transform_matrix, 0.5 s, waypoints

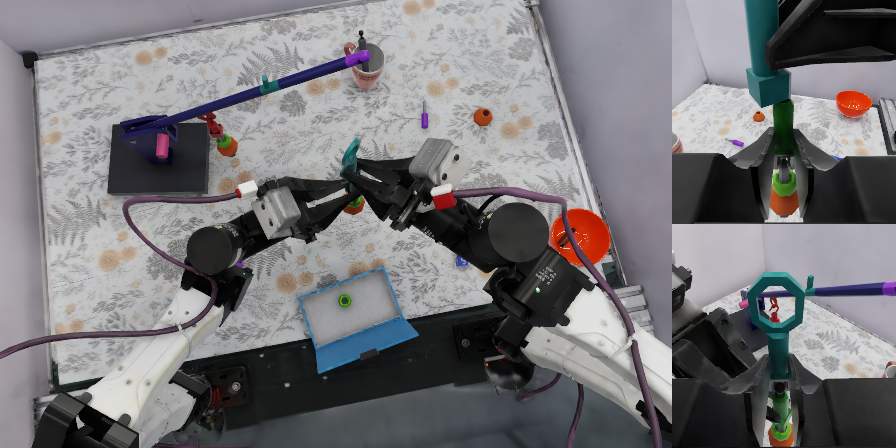R 276 -43 361, 70 72 4, 72 -70 1, 14. L 272 -37 287, 25 -94 21, -97 -26 0, 14. Camera 116 9 883, 18 -3 -98, -18 -98 0
right matrix: -0.034 0.717 0.696 0.276 -0.028 -0.697 0.717 -0.043 0.999 0.005 0.044 0.361; gripper: 0.014
left matrix: -0.058 -0.966 0.251 0.272 0.205 -0.258 -0.944 -0.037 0.977 -0.003 0.213 0.287; gripper: 0.014

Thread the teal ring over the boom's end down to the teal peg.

right matrix: -0.032 0.715 0.698 0.277 -0.030 -0.699 0.714 -0.043 0.999 0.002 0.044 0.362; gripper: 0.000
left matrix: -0.056 -0.969 0.242 0.281 0.206 -0.249 -0.946 -0.027 0.977 -0.003 0.213 0.288; gripper: 0.000
